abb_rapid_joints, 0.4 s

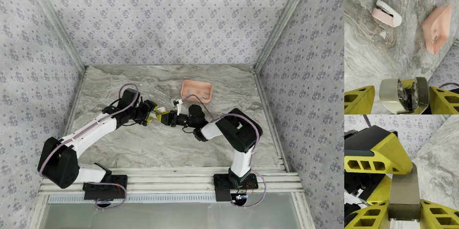R joints 38 106 36 65 -38 43, 281 49 155, 24 97 -7, 67 -22 -71, 27. L joints -31 77 52 -23 16 -83, 294 84 162, 42 -55 -72, 57 -45 69, 56. Camera -172 -6 948, 50 0 -86, -1 -100 0
T_ROB_R: MoveAbsJ [38.1,106.0,36.5,65.0,-37.7,42.9], vmax, fine, tool0;
T_ROB_R: g_MoveTo 27.1;
T_ROB_L: MoveAbsJ [-31.1,77.1,51.9,-22.8,16.0,-83.1], vmax, fine, tool0;
T_ROB_L: g_MoveTo 55.9;

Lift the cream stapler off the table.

T_ROB_R: MoveAbsJ [38.0,105.9,36.6,64.9,-36.9,42.5], vmax, fine, tool0;
T_ROB_R: g_MoveTo 0.0;
T_ROB_L: MoveAbsJ [-31.2,77.4,52.3,-23.3,15.9,-83.1], vmax, fine, tool0;
T_ROB_L: g_MoveTo 76.1;
